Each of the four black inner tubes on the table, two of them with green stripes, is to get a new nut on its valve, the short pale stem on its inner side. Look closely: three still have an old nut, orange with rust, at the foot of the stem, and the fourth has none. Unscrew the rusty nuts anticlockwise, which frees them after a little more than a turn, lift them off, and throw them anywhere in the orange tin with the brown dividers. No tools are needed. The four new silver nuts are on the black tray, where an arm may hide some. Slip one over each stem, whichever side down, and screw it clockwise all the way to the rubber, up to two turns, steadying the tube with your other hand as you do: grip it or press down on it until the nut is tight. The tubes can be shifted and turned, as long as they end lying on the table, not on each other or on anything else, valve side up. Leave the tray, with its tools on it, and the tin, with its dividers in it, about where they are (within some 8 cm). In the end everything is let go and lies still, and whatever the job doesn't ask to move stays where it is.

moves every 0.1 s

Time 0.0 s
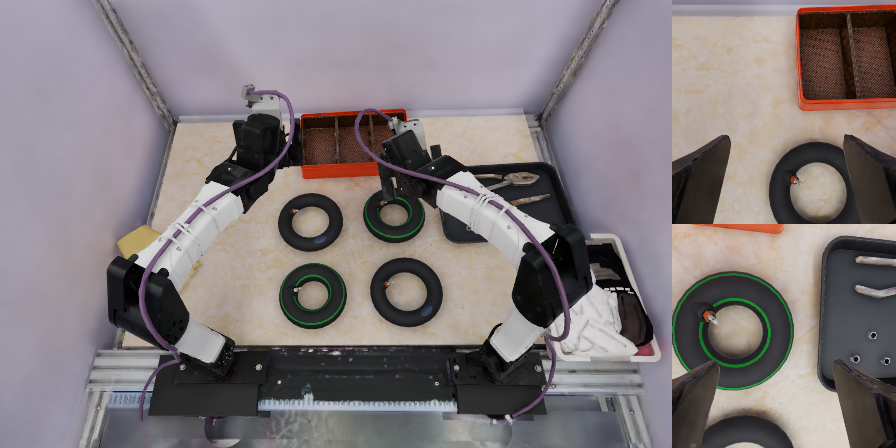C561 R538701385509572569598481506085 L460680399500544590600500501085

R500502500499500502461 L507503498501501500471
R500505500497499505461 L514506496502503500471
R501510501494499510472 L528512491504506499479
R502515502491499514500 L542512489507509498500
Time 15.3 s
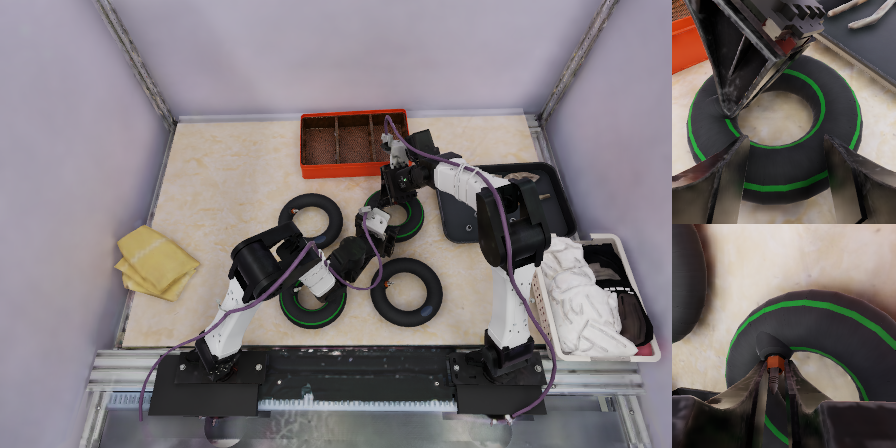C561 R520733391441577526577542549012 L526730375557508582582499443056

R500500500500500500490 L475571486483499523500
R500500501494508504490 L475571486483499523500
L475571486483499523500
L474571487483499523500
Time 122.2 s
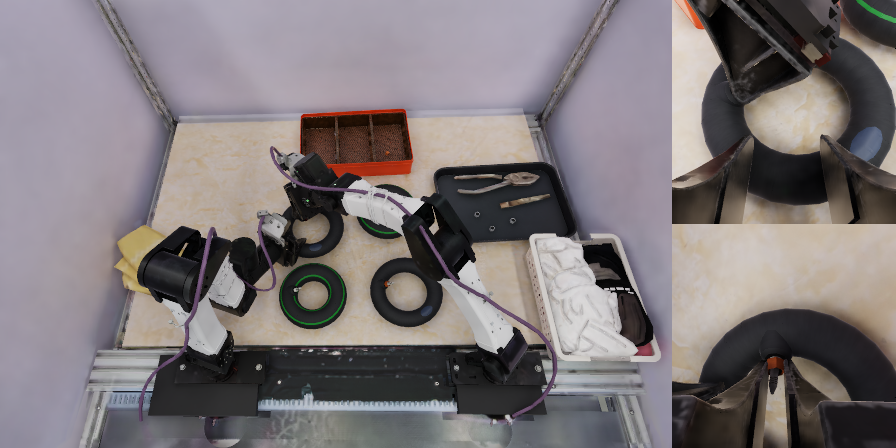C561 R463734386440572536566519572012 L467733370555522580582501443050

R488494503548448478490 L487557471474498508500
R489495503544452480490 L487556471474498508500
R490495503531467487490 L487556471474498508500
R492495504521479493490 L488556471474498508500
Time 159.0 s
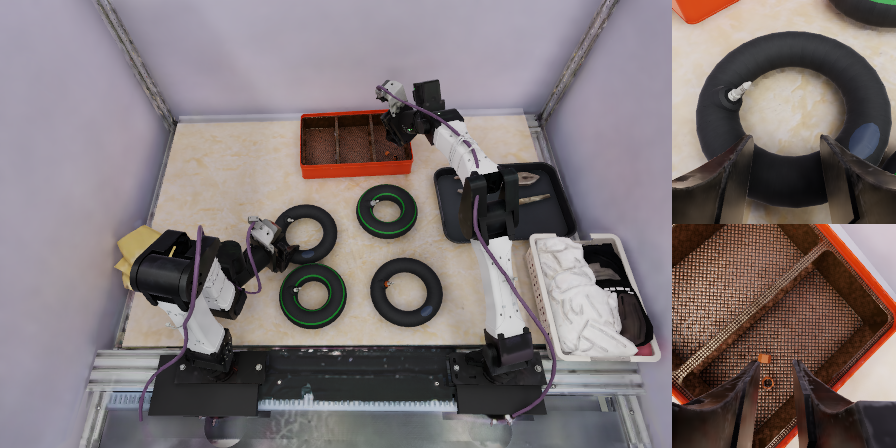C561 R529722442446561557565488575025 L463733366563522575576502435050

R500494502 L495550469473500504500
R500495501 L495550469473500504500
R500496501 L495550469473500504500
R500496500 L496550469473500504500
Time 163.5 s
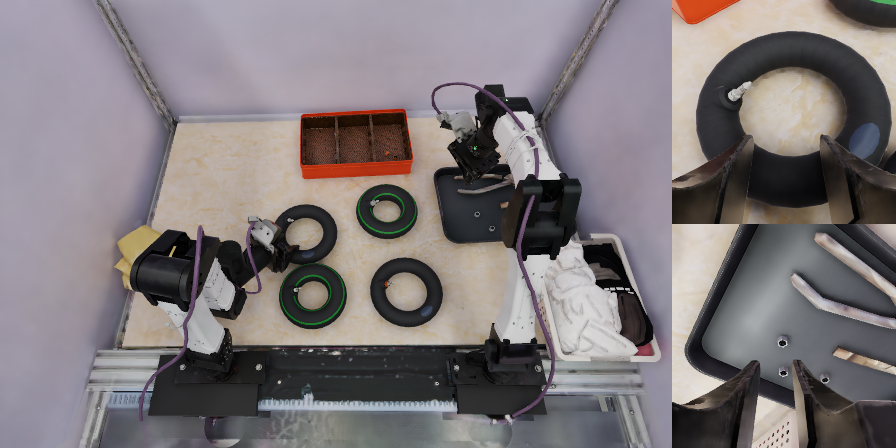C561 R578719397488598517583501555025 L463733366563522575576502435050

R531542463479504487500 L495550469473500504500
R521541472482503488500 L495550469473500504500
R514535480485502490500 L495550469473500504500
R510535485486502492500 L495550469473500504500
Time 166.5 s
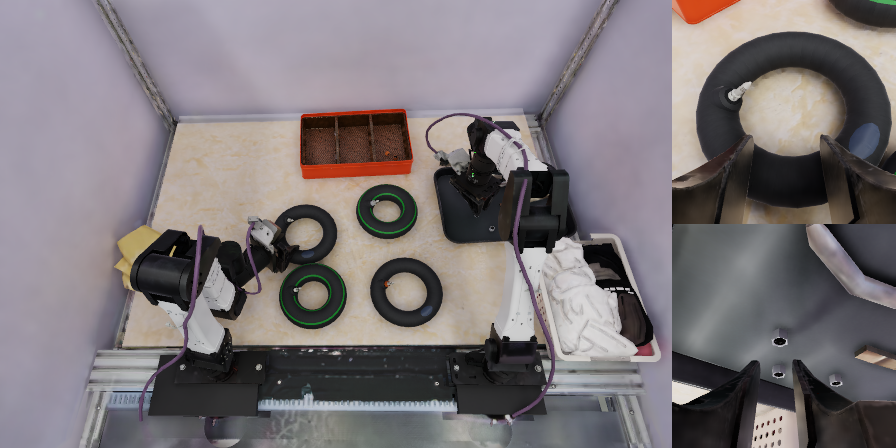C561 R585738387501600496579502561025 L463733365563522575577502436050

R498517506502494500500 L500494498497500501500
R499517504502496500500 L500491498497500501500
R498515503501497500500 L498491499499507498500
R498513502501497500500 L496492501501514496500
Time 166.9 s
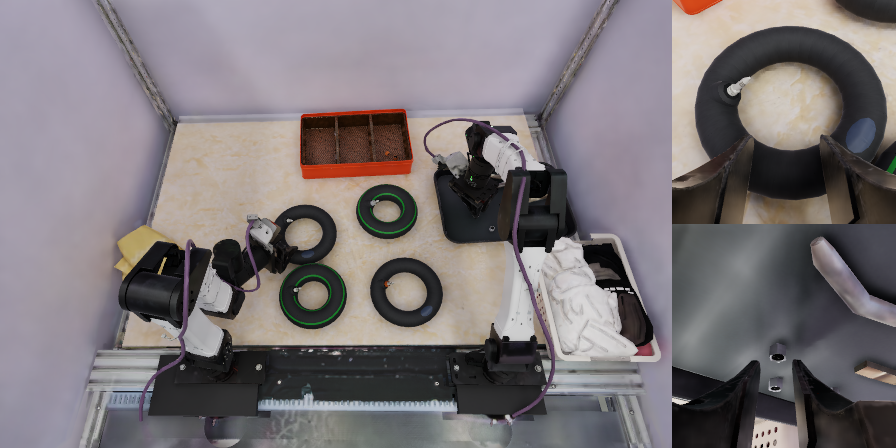C561 R586741387501600497578502563025 L461732364563525574576499435050

R498511503 L496492503504520494500
R498510502 L498492504505524494500
R498509502 L500492502506526494500
R498508501 L499493501506527494500
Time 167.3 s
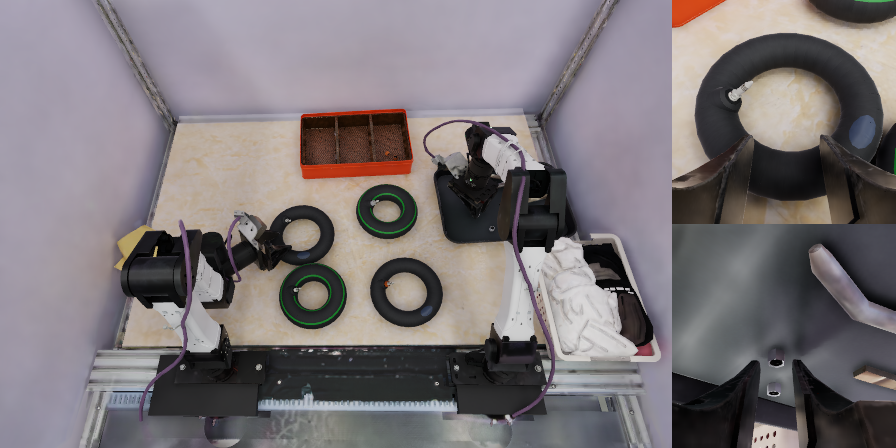C561 R586742388501600497578501563025 L459732365576518562564494423050

R498507501 L501498499506521496500
R499507500 L503503499505515498500
R499507500 L504506498503508499500
R498506500 L503508498498504499500
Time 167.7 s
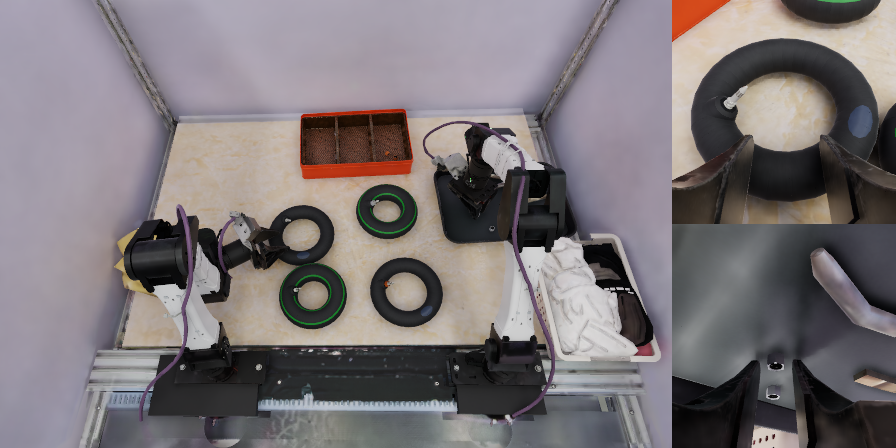C561 R585743388501600497577501564025 L458732365584513553554498416050

R499504501 L501511496494502499500
R499502501 L500513495491500499500
L500515494490500499500
L500518493489499499500
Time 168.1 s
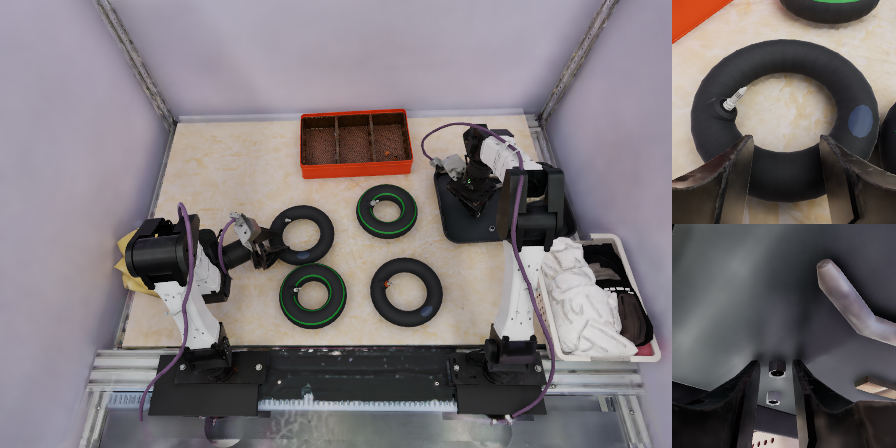C561 R585744388501600497576501565025 L458732365584512553554499416050

L500520492487499499500
L499523490485499499500
L499523490485498499500
L499523490485499499500
L499523490485498499500
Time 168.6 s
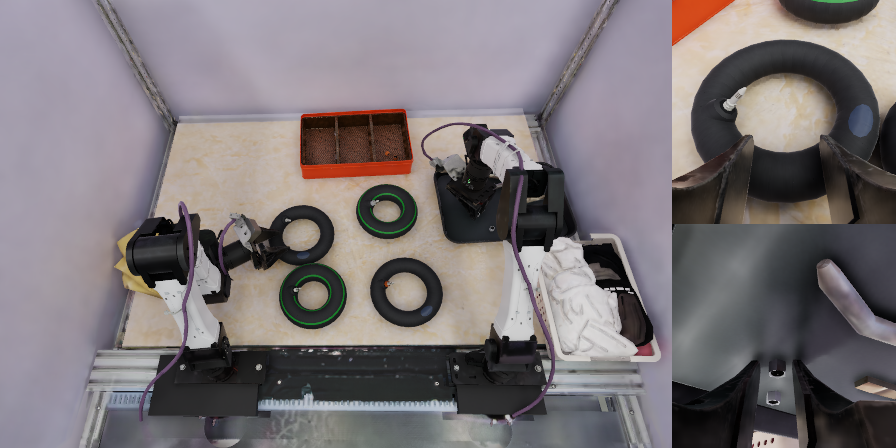C561 R585744388501600497576501565025 L459732365584512553554500416050

L499523490484498499500
L499523490484498499500
L499523490484498499500
L499523490484498499500
L499523490484498499500
L499523490484498499500
R500500500500500500476 L499523490484498499500
R500500500500500500476 L499523490484498499500
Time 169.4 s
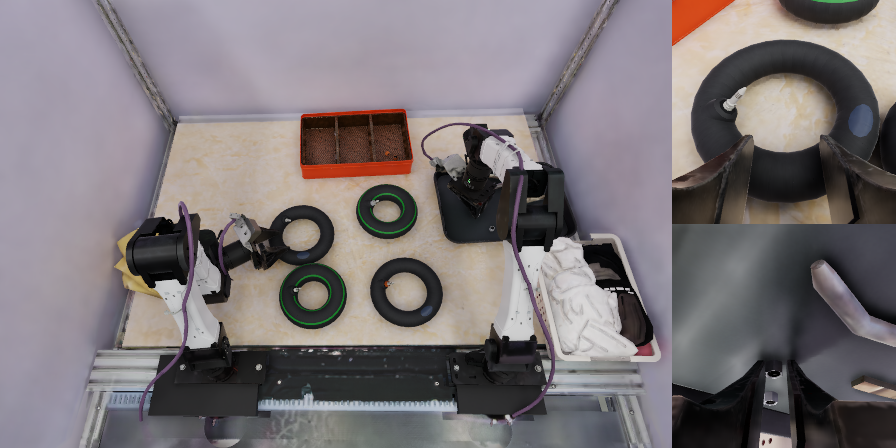C561 R586744388502600498576500565014 L459732365584512553554500416050

R499500499500500501485 L499523490484498499500
R498500498499500501490 L499523490484498499500
R498500497499500501490 L499523490484498499500
R499499497499500501490 L499523490484498499500
R498492497 L499523490484498499500
R497484496 L499523490484498499500
R488468496501499504490 L499523490484498499500
R480453495504499506490 L499523490484498499500
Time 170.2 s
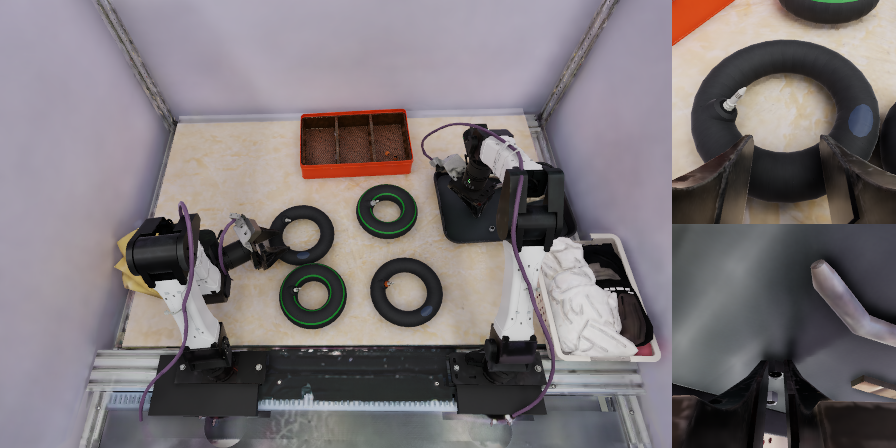C561 R585744388502600498576500565011 L459732365584512553554500416050

R459439493507498509490 L499523490484498499500
R442428494512497511490 L499523490484498499500
R426431492515497513490 L499523490484498499500
R418442487514498514490 L499523490484498499500
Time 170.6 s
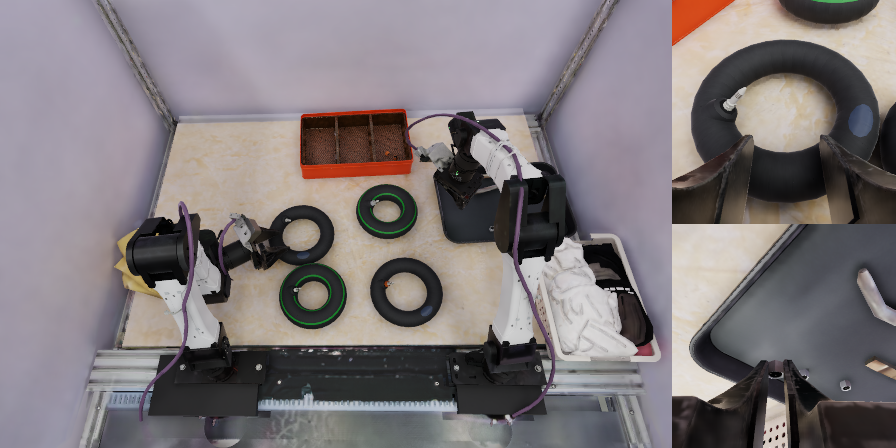C561 R569729386493600506571500571011 L459732365584512553554500416050

R417459483511500514490 L499523490484498499500
R417469484510501514490 L499523490484498499500
R417475488512502515490 L499523490484498499500
R415476491513502516490 L499523490484498499500
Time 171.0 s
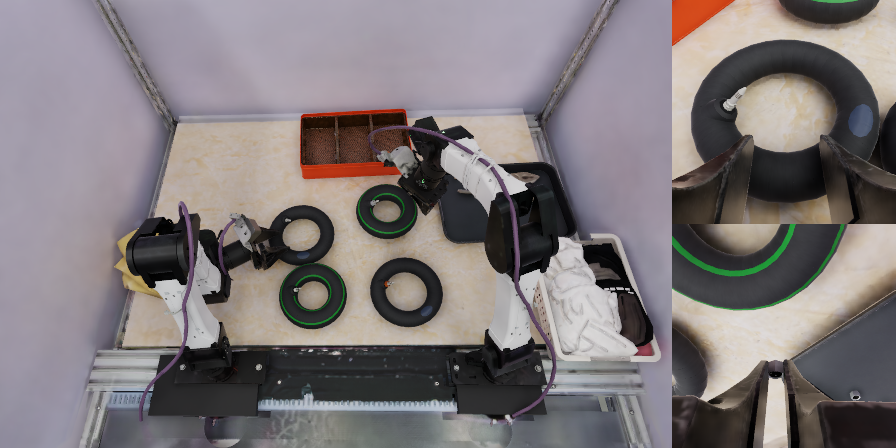C561 R544724379484598511566502575011 L459732365584512553554500416050

R414475493515503517490 L499523490484498499500
R412474497516503518490 L499523490484498499500
R412475497516503518490 L499523490484498499500
R412475499516503518490 L499523490484498499500
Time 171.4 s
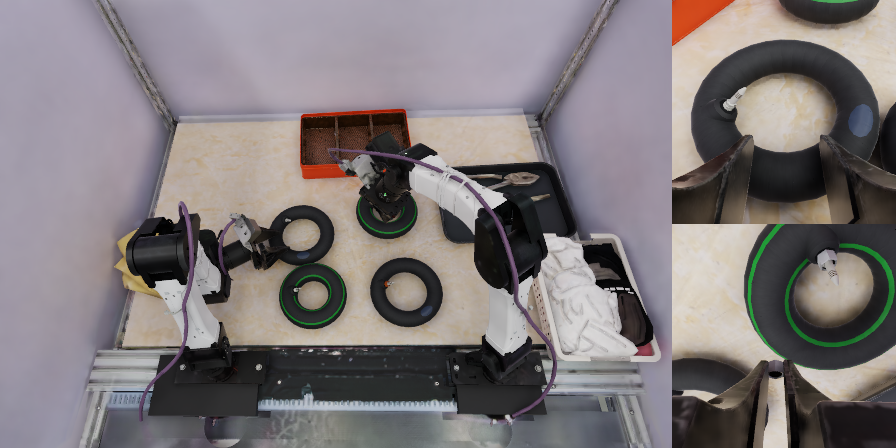C561 R522723375475595519563502578011 L459732365584512553554500416050

R412477501516503518490 L499523490484498499500
R412480503516503518490 L499523490484498499500
R411486507516503517490 L499523490484498499500
R409492511515503517490 L499523490484498499500
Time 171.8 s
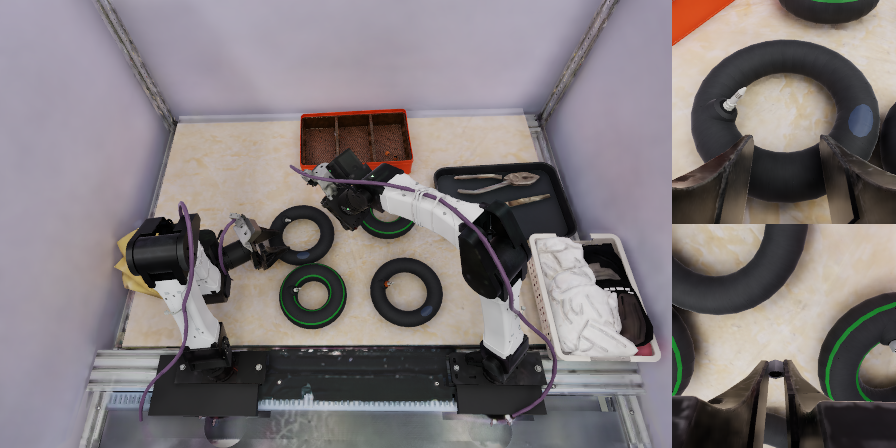C561 R494722369461588528559500581011 L459732365584512553554500416050

R415494517514504517490 L499523490484498499500
R422491521514504517490 L499523490484498499500
R436488525513505516490 L499523490484498499500
R446486527513505515490 L499523490484498499500
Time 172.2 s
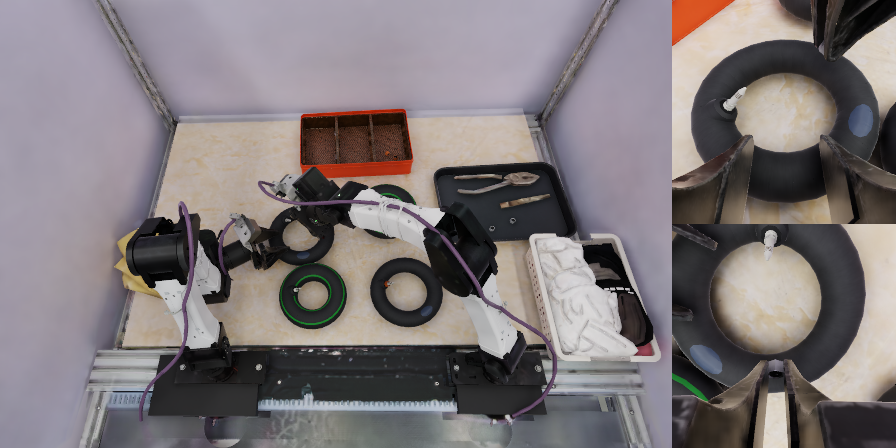C561 R475729370454582533557499582011 L459732365584512553554500416050

R458485526511504514490 L499523490484498499500
R466485524510504512490 L499523490484498499500
R473482521508504511490 L499523490484498499500
R476479519507503510490 L499523490484498499500
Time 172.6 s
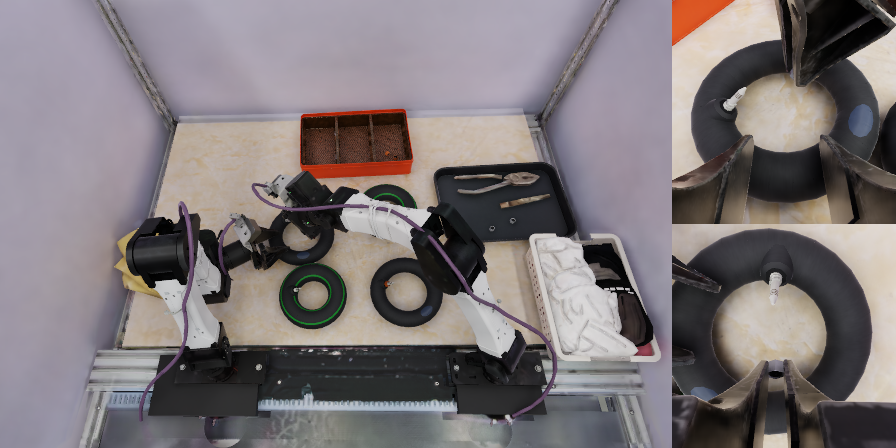C561 R470732373451579537558498581011 L459732365584512553554500416050

R479477516507503509490 L499523490484498499500
R481476515506503509490 L499523490484498499500
R483477513506503508490 L499523490484498499500
R484478513505503508490 L499523490484498499500
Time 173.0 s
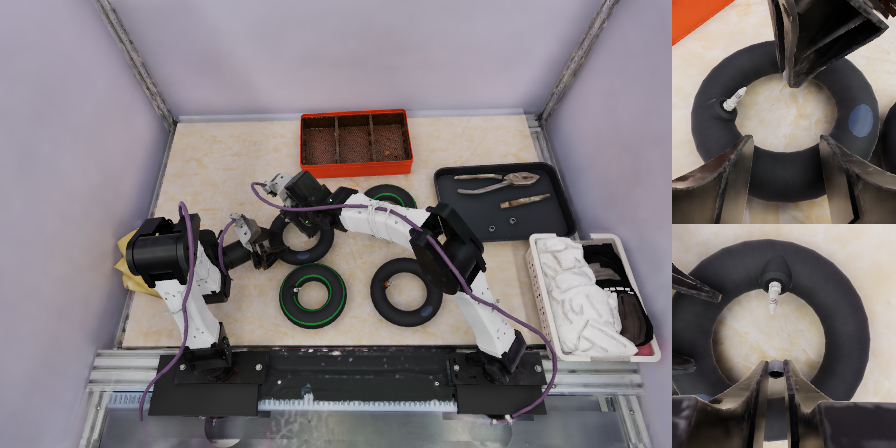C561 R469731373450578538558498581011 L459732365584512553554500416050

R484478512505503508490 L499523490484498499500
R484478512505503508490 L499523490484498499500
R486480511505503507490 L499523490484498499500
R490486508503502505490 L499523490484498499500
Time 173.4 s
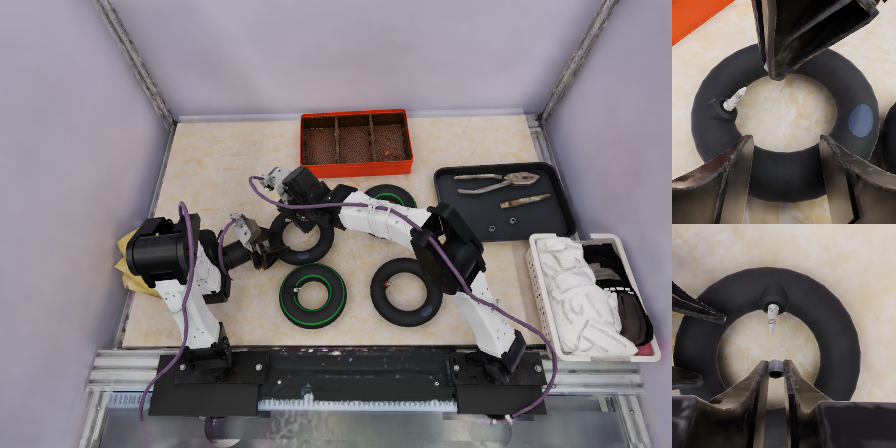C561 R465727376447574542560498580011 L459732365584512553554500416050

R495494503 L499523490484498499500
L499523490484498499500
R501503499 L499523490484498499500
R502504499 L499523490484498499500
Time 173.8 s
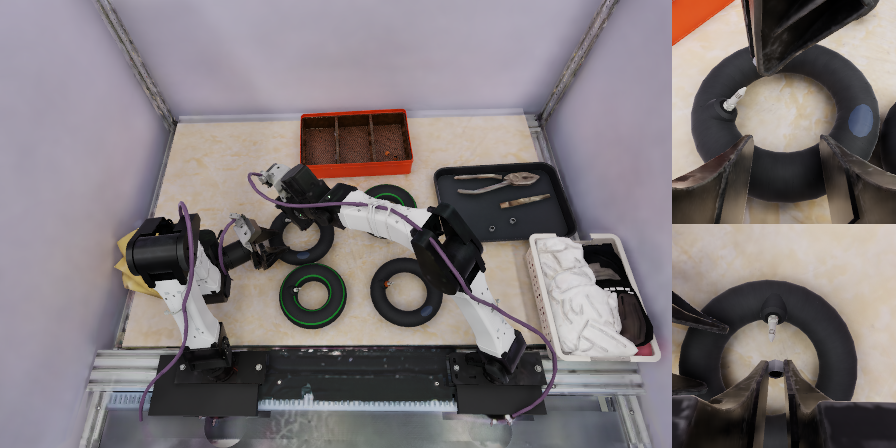C561 R464726377446572543561498579011 L459732365584512553554500416050

R502503499 L499523490484498499500
R502502499 L499523490484498499500
R502501499 L499523490484498499500
R501502499 L499523490484498499500
R501502499 L499523490484498499500
R501501499 L499523490484498499500
R501501499 L499523490484498499500
R501502499 L499523490484498499500
R501501499 L499523490484498499500
R501501499 L499523490484498499500
R501501499 L499523490484498499500
R501501499 L499523490484498499500
L499523490484498499500
R498503500500502500490 L499523490484498499500
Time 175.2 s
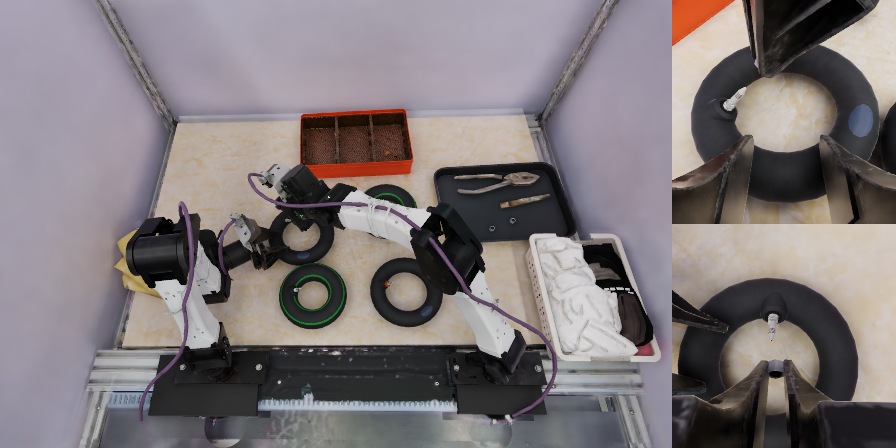C561 R464726377446573543561498579011 L459732365584512553554500416050

R495505501501504501490 L499523490484498499500
R492506502502505502490 L499523490484498499500
R490505503502507503490 L499523490484498499500
R491500505503506504490 L499523490484498499500
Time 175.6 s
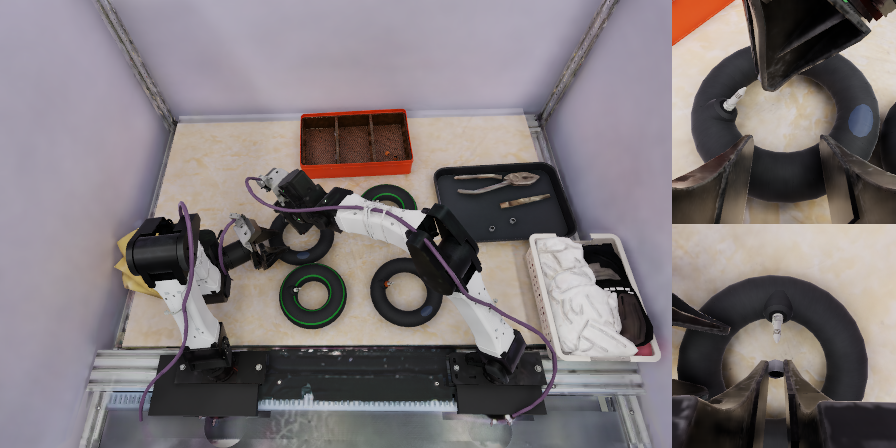C561 R463729376448574544563498578011 L459732365584512553554500416050

R492499507503505504490 L499523490484498499500
R493498509503503504490 L499523490484498499500
R493498509502503503490 L499523490484498499500
R493499509502502503490 L499523490484498499500
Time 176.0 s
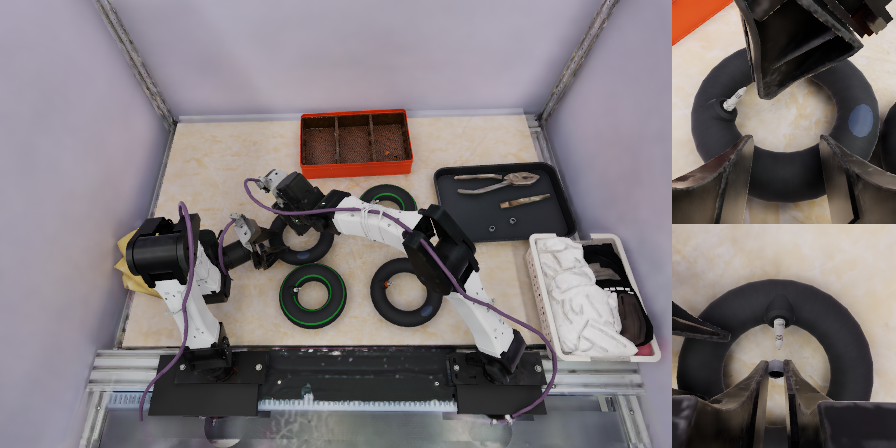C561 R462731376449573545564498577011 L459732365584512553554500416050

R494496508502502503490 L499523490484498499500
R495493507502502503490 L499523490484498499500
R496491507502502503490 L499523490484498499500
R496491507502502503490 L499523490484498499500
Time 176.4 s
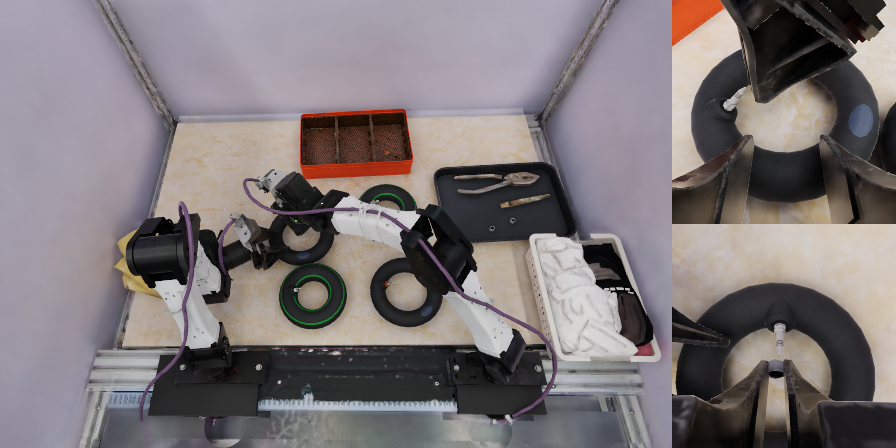C561 R462731377448573545564498577011 L459732365584512553554500416050

R497493506502502503490 L499523490484498499500
R498495505502502502490 L499523490484498499500
R498496505502502502490 L499523490484498499500
R499497504 L499523490484498499500
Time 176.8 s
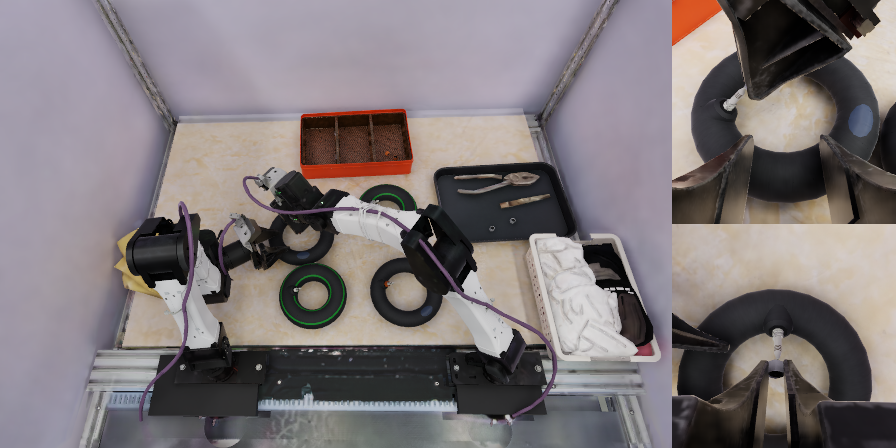C561 R461730378448572547565498576011 L459732365584512553554500416050

R499498502 L499523490484498499500
L499523490484498499500
L499523490484498499500
L499523490484498499500
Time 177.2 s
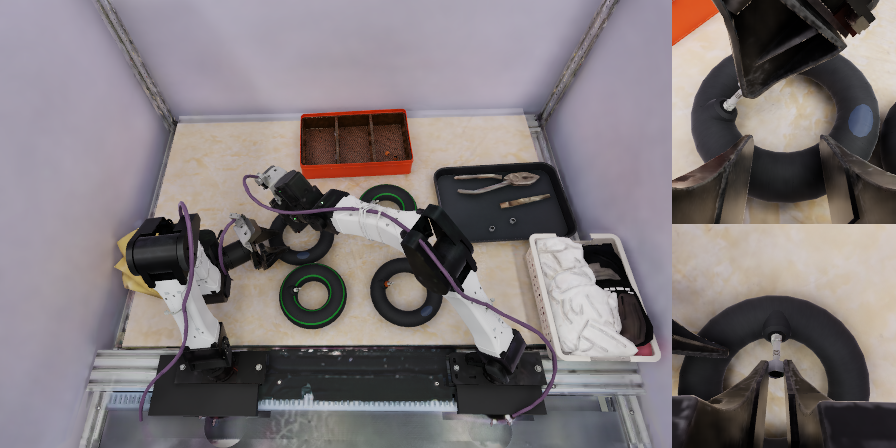C561 R461729378448570548566498575011 L459732365584512553554500416050

L499523490484498499500
L499523490484498499500
R501501499 L499523490484498499500
L499523490484498499500
L499523490484498499500
L499523490484498499500
L499523490484498499500
R501501499 L499523490484498499500
L499523490484498499500
L499523490484498499500
L499523490484498499500
L499523490484498499500
L499523490484498499500
R501502499 L499523490484498499500
R500503500 L499523490484498499500
R500505501 L499523490484498499500
R499505501 L499523490484498499500
R497507502 L499523490484498499500
R495508504 L499523490484498499500
R494510505 L499523490484498499500
R492509507 L499523490484498499500
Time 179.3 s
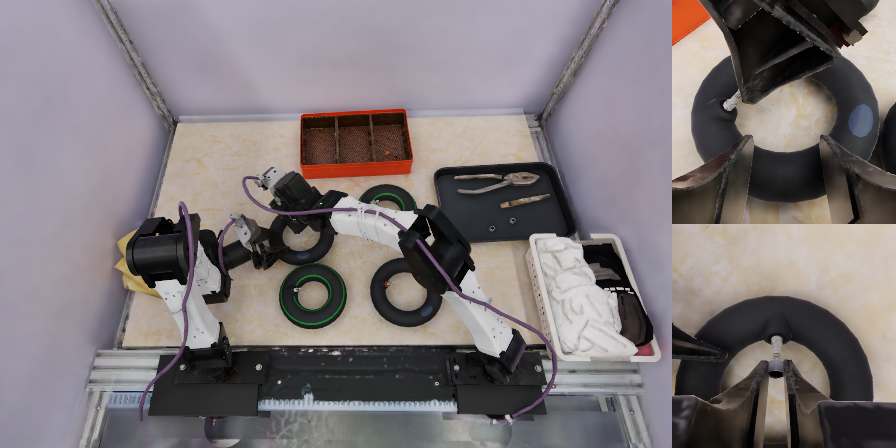C561 R460731379448571548566497575011 L459732365584512553554500416050

R492506506 L499523490484498499500
R493507506 L499523490484498499500
R492508505 L499523490484498499500
R493508505 L499523490484498499500
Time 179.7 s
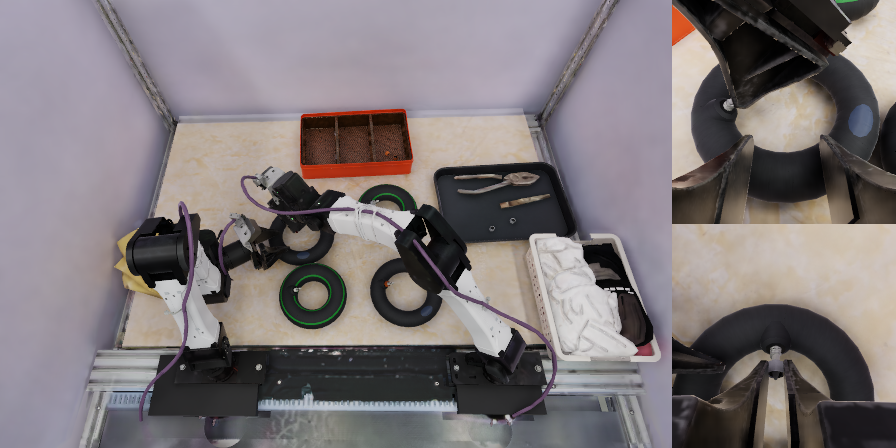C561 R459732380448571548566497575011 L459732365584512553554500416050

R493507505 L499523490484498499500
R495505503 L499523490484498499500
R496504502 L499523490484498499500
R496503502 L499523490484498499500
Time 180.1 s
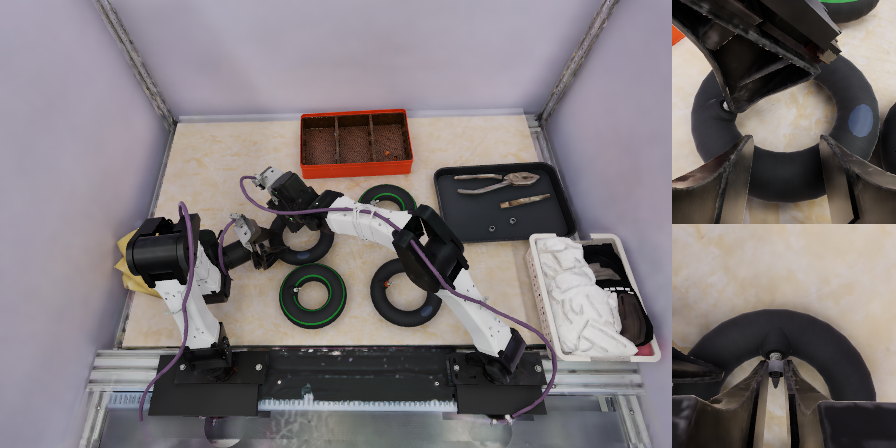C561 R458733381448571548566497575011 L459732365584512553554500416050

R496503502 L499523490484498499500
R496503502 L499523490484498499500
R497502501 L499523490484498499500
R498502501 L499523490484498499500
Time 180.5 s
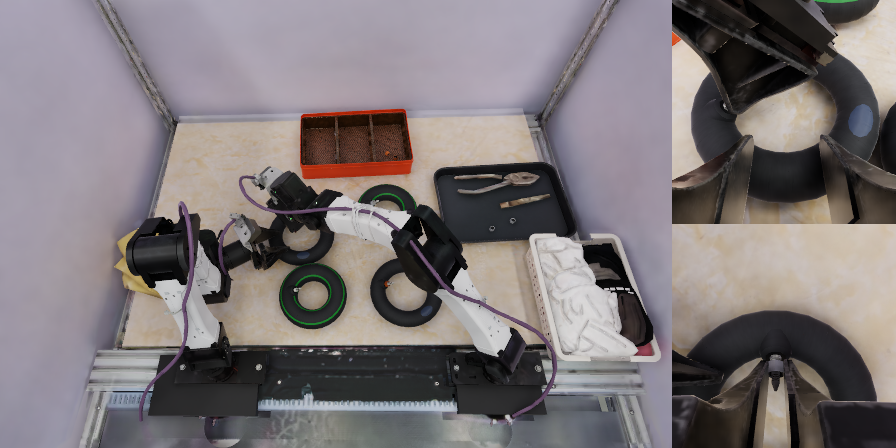C561 R458733381449571548566497575011 L458732365584512553554500416050

R497502500 L499523490484498499500
R498502501 L499523490484498499500
R497501500 L499523490484498499500
R498503502494507505490 L499523490484498499500
R498503502489514509490 L499523490484498499500
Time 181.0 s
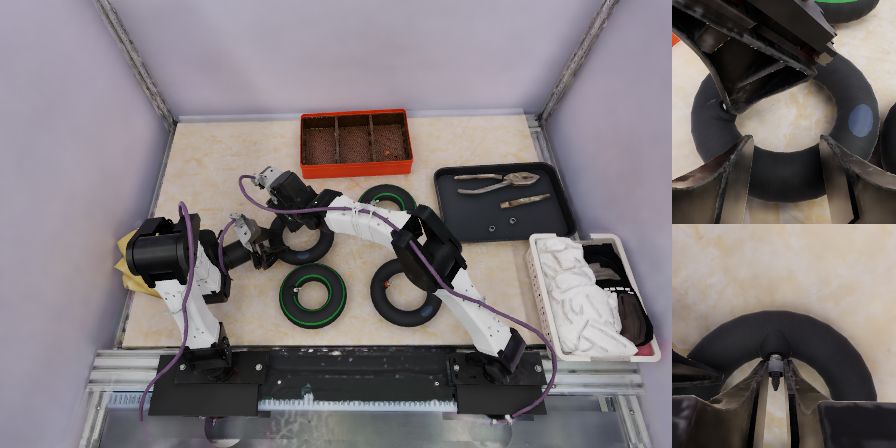C561 R458733381449571548567499574011 L458732365584512553554500416050

R499504503481524516490 L499523490484499499500
R501504501474532522490 L500523489484499499500
R502505501470537526490 L500523489484499499500
R503505501468540528490 L500523489484499499500
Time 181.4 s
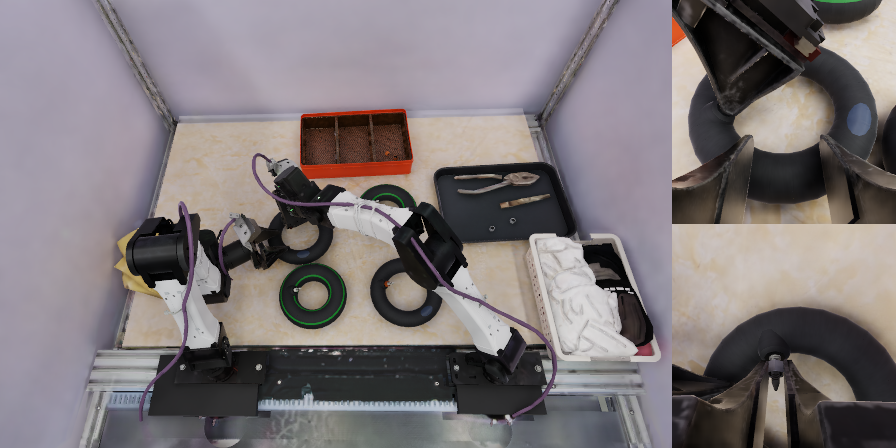C561 R457733382449572547582525551011 L458732366583512554554500416050

R504506500467542529490 L500523489484499499500
R505507499467543529490 L500523488485500499500
R506507499467544529490 L501523488485500499500
R506508498467544529490 L501523488485500499500
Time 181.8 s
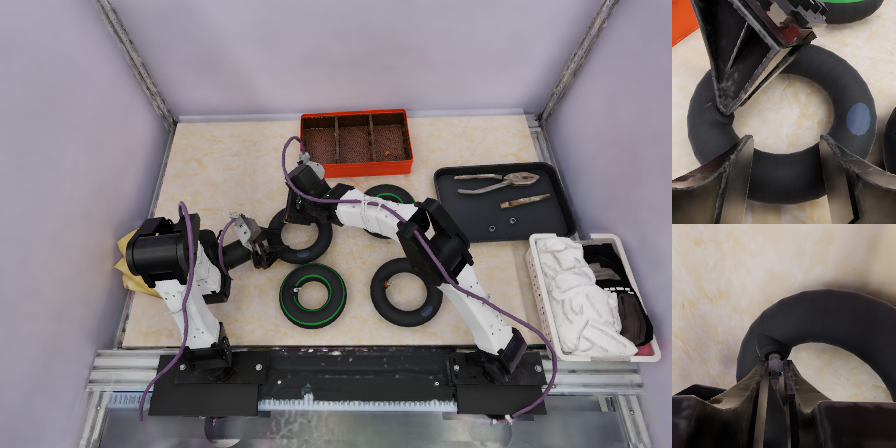C561 R458734382448572546582557505011 L458732366583512554555499416050

R506508498467544528490 L501523488485500499500
R506508497467544528490 L501523488485500499500
R506508497471539524490 L501523488485500499500
R507508497474535521490 L501523487485500499500
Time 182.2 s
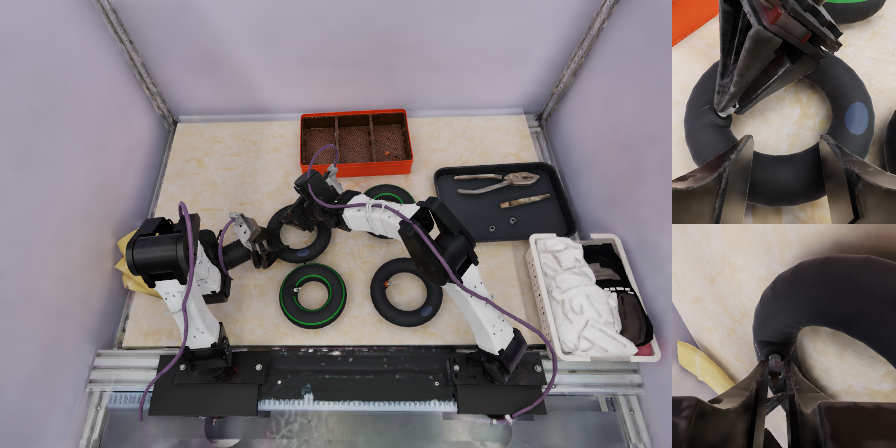C561 R458735382446570546558571459011 L458732366583512555556499417050

R509507498482524513490 L501523487485501499500
R510506498489516506490 L501523487485501499500
R510506498494509501529 L502523487485501499500
R510506497497506499529 L502523487485501499500
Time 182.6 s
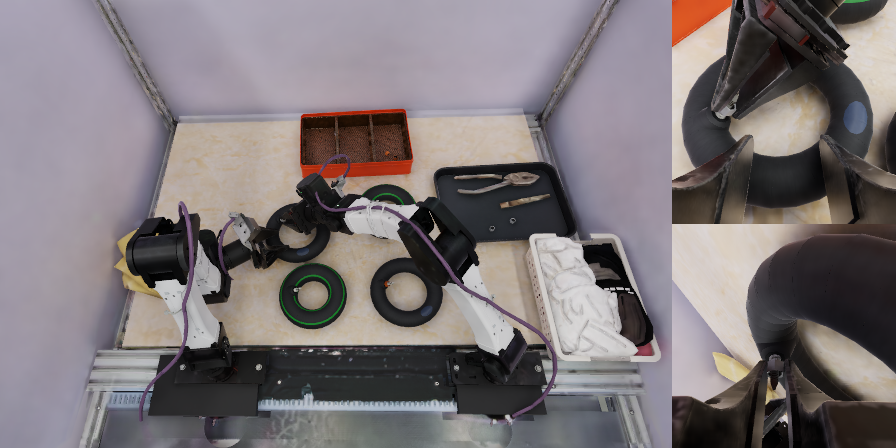C561 R457735382446570546544570444025 L458732366582512555556499417050

R511506498498505498526 L502523487485501499500
R510505498499504498500 L502523487485501499500
R508501499500503498500 L502523487485501499500
R505496500 L502523487485501499500
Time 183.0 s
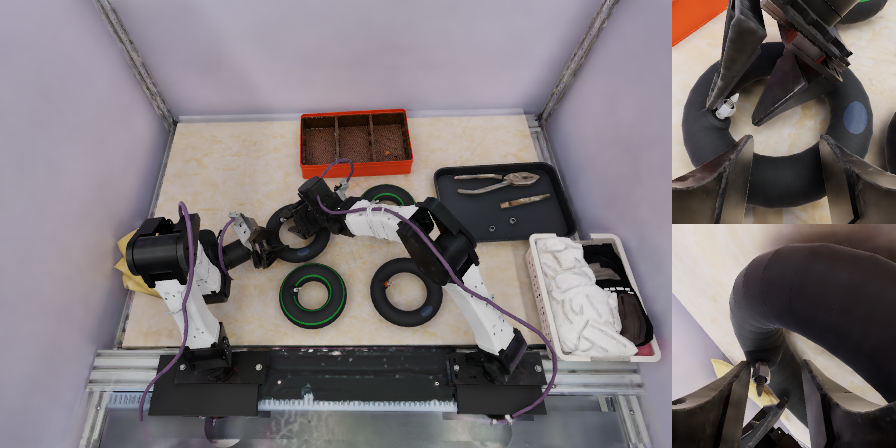C561 R459738382447571546542569441039 L458732366582512555556499417050

R505496500 L502523487485501499500
R505494499505494494500 L502523487485501499500
R503492498510487489500 L502523487485501499500
R501491498518475482500 L501523487485501499500
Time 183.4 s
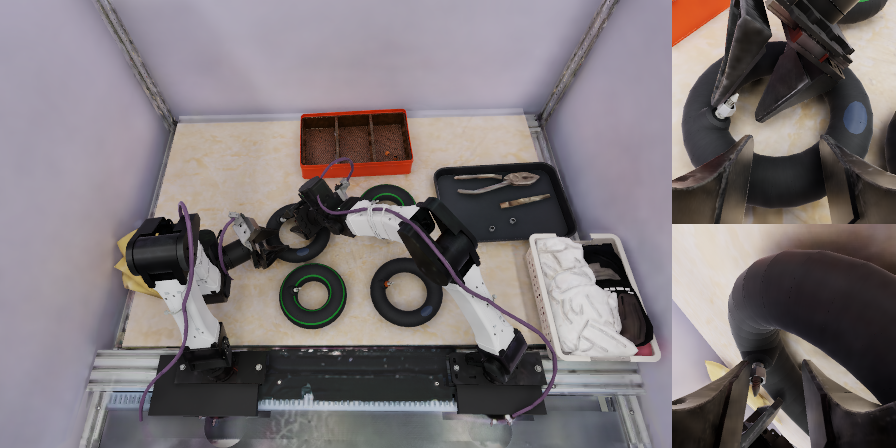C561 R460738382449572547548569446039 L458732366582512555556499417050

R498489499525467477500 L502523487485501499500
R498490500529460473500 L502523487485501499500
R496492499531457472500 L502523487485501499500
R494494499532455471500 L502523487485501499500
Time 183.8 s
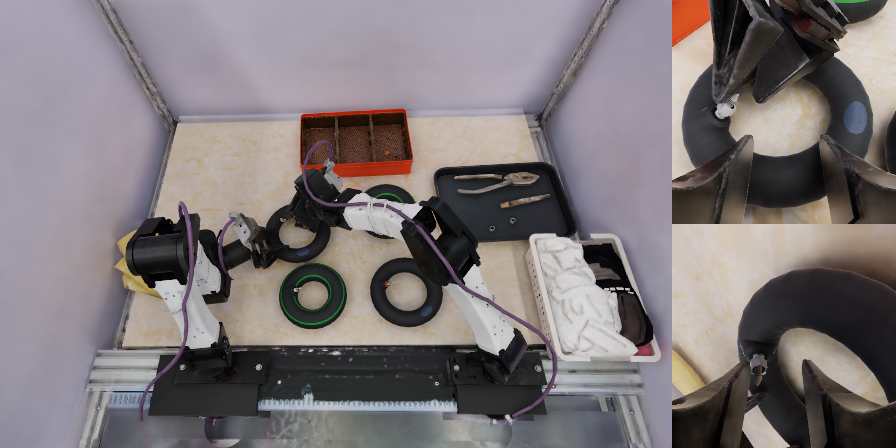C561 R461734383450572548575564482039 L458732366582512555556499417050

R492498498533455470500 L502523487485501499500
R490502496533454469500 L501523487485501499500
R490507495532454468500 L502523487485501499500
R491510495532454468500 L502523487485501499500
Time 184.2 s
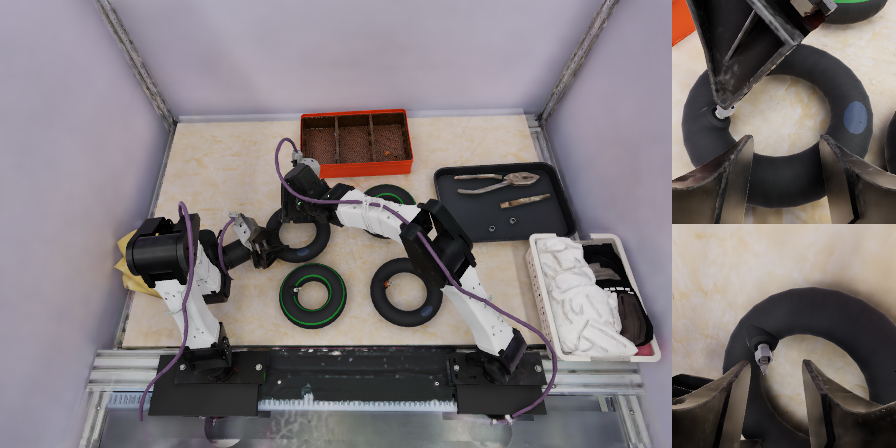C561 R459732382450571549586540531039 L458732366582512555556499417050

R492509497532454468500 L502523487485501499500
R493508498529459472495 L502523487485501499500
R492505499526463476495 L502523487485501499500
R492504500518474484500 L501523487485501499500
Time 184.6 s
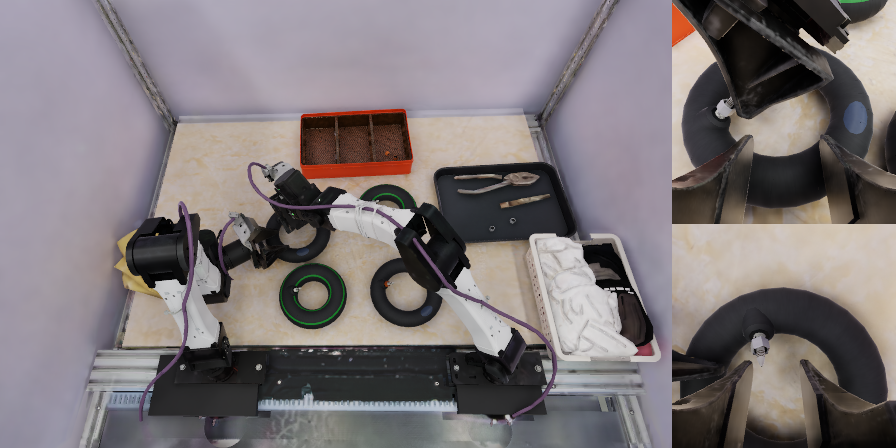C561 R460733381451572548575507566035 L458732366582512555556499417050

R491503502511483490500 L502523487485501499500
R490503503506490495500 L502523487485501499500
R490503503504493498500 L502523487485501499500
R490503501502494499500 L501523487485501499500
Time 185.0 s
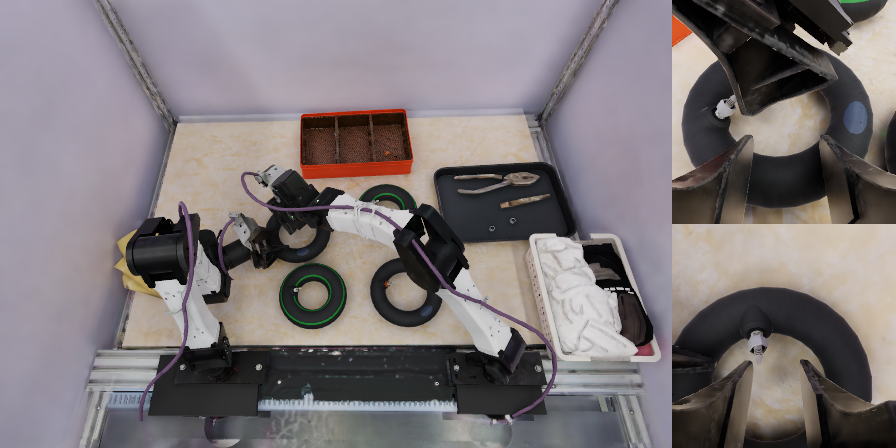C561 R460733381451573548569498572035 L458732366582512555556499417050

R490503501502495500500 L502523487485501499500
R490503500501496501500 L502523487485501499500
R492501498500497501500 L502523487485501499500
R493498498 L502523487485501499500
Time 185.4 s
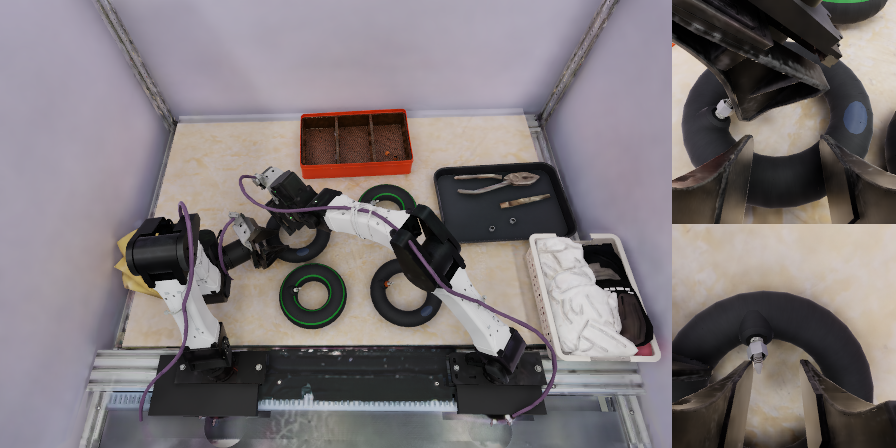C561 R459735382451573548567496574035 L458732366582512555556499417050

R494496499 L502523487485501499500
R496497499 L501523487485501499500
L502523487485501499500
L502523487485501499500
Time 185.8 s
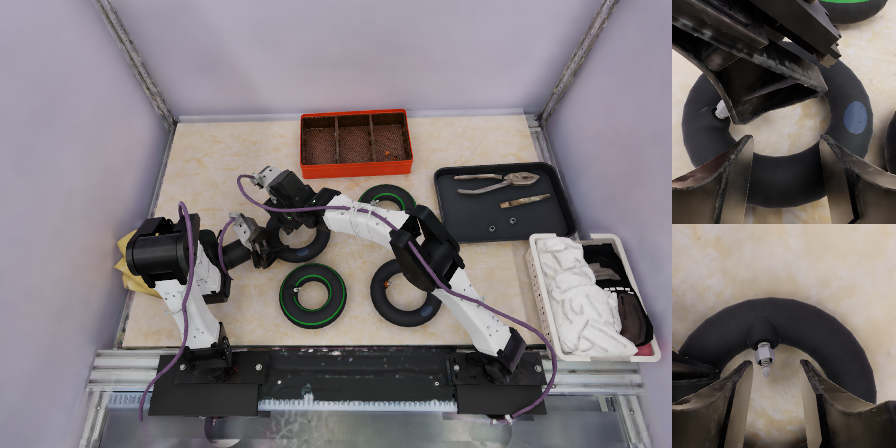C561 R458734382450572547566497575035 L458732366582512555556499417050

L502523487485501499500
L502523487485501499500
R498500500500499500500 L502523487485501499500
R496499500501497500500 L502523487485501499500
R495499500501495500500 L501523487485501499500
R494500500501494499500 L502523487485501499500
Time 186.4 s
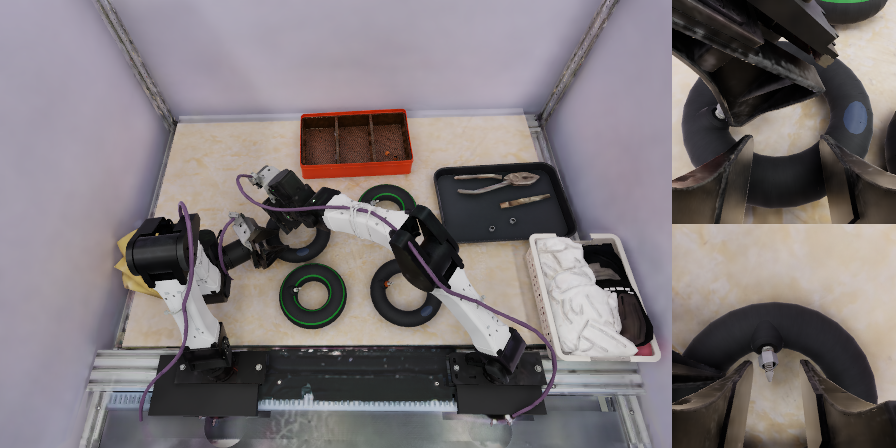C561 R456733382448571547564497576035 L458732366582512555556499417050

R494500500501493499500 L502523487485501499500
R494501500501493498500 L502523487485501499500
R498502498500495498500 L502523487485501499500
R500503498500497497500 L502523487485501499500
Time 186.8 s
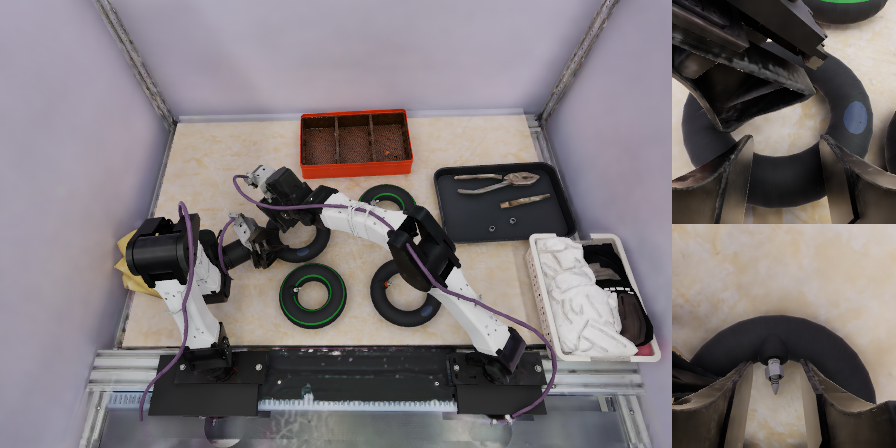C561 R454733382445571545560496580035 L458732366582512555556499417050

R502503498499498498500 L502523487485501499500
R502503498 L501523487485501499500
R502503498 L502523487485501499500
R503503499 L502523487485501499500
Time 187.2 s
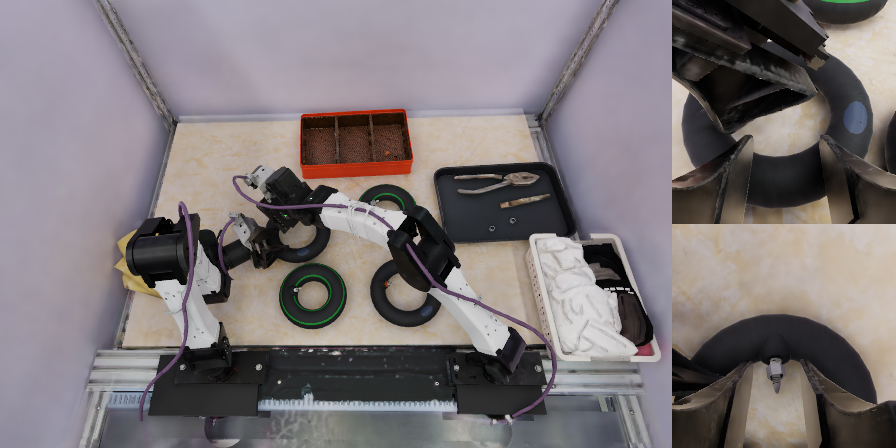C561 R454733382445571544559496580035 L458732366582512555556499417050

R503503499 L502523487485501499500
R502502500 L501523487485501499500
R502502500 L502523487485501499500
R502502500 L502523487485501499500
